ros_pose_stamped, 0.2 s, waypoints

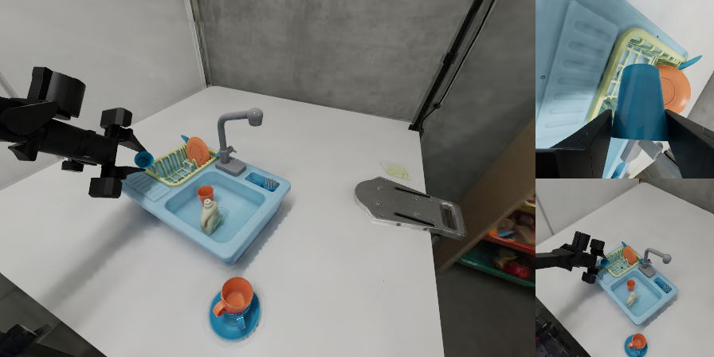R 529 108 170, 68 -6 -73, 71 29 64, 36. Camera 268 -337 485, 69 31 -66, 41 -91 1
pose: {position: {x: 0.5292, y: 0.1080, z: 0.1704}, orientation: {x: 0.564, y: 0.739, z: 0.197, w: 0.312}}
gripper: {position: 0.0358}

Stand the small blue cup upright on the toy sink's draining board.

pose: {position: {x: 0.5172, y: 0.1090, z: 0.1680}, orientation: {x: 0.369, y: 0.841, z: 0.118, w: 0.378}}
gripper: {position: 0.0297}
